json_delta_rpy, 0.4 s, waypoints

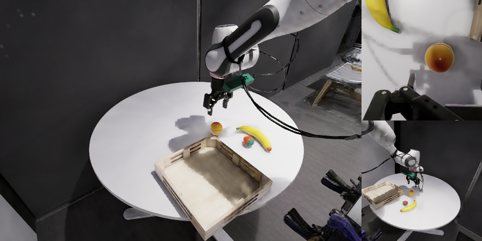R 725 -14 123, 1 1 -100, -2 100 1, 84. Camera 205 537 602, 68 -46 -57, -59 -81 -4

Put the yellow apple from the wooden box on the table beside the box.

{"arm": {"position": {"x": -0.1, "y": -1.3, "z": 2.1}, "rotation": {"roll": -0.3, "pitch": 0.1, "yaw": 0.1}}}
